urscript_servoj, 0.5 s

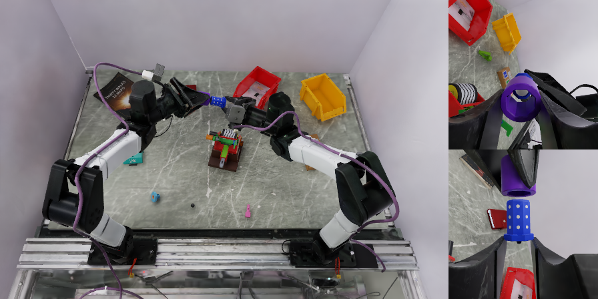R joints 30 93 56 32 -33 -54, 397 -1 241, 46 88 -7, 57 -24 79, 32. L joints -17 86 56 22 29 -62, 397 72 263, 69 -71 -11, -22 -35 91, 39. Camera -200 28 953, 52 -3 -85, 0 -100 3
servoj([0.5198, 1.6284, 0.9805, 0.5648, -0.5693, -0.9512]) # right
rq_move(165) # right
servoj([-0.2885, 1.5043, 0.9744, 0.3886, 0.5026, -1.0765]) # left
rq_move(145) # left

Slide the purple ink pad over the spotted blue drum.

rq_move(255) # right
servoj([-0.2926, 1.5140, 0.9968, 0.3450, 0.5081, -1.1051]) # left
rq_move(255) # left
